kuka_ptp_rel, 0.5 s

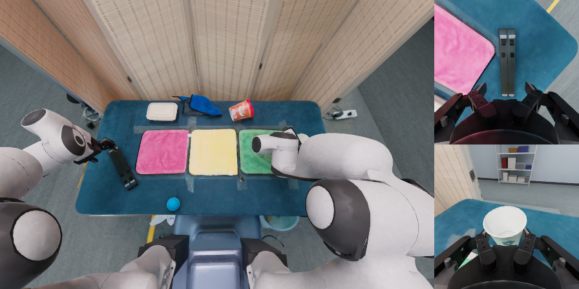R joints -16 29 13 -123 -98 122 102, 585 -444 91, 28 -82 -50, -95 -32 -1, 64. L joints 5 10 27 -129 -7 138 133, 455 533 155, 0 0 -100, -63 78 0, 85. Camera 210 -29 875, 41 3 -91, 4 -100 -1

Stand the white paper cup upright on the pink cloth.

R: PTP_REL {A1 -0.82, A2 -0.14, A3 0.69, A4 -0.19, A5 -0.26, A6 0.17, A7 0.02}
